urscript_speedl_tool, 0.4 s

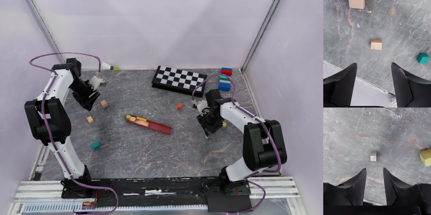R 236 850 442, -11 98 18, 84 -1 55, 31. L -369 777 558, 18 97 17, 65 1 -76, 59. Camera 906, 0 82 57, 100 0 0

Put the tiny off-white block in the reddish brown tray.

speedl(in_tool([0.001, -0.004, 0.010, 0.00, 0.00, 0.00]), a=5) # right
rq_move(158) # right
speedl(in_tool([0.000, 0.000, 0.000, 0.00, 0.00, 0.00]), a=5) # left
rq_move(76) # left
